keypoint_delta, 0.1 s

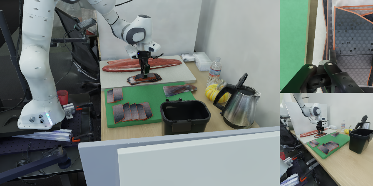R 27 681 1167, -1 100 -1, -27 1 96, 51. Camera 741, 0 57 82, 100 0 0

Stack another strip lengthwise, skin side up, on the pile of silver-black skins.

R501504501506499486497500514
